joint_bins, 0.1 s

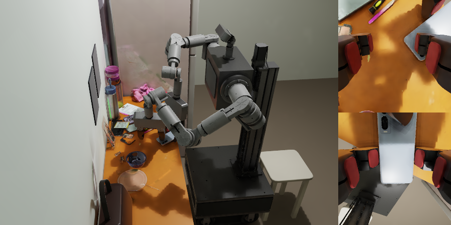R joints 2 114 151 58 -76 65 52, 309 3 15, 7 1 -100, 46 -89 3, 64. L joints -140 -94 141 -81 -55 91 38, 446 21 36, -5 -46 -89, -98 20 -5, 106. Camera 493 1561 1273, -8 -82 -56, -99 10 0

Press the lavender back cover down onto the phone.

129 127 128 129 129 127 127 155 127 127 128 130 128 129 129 254
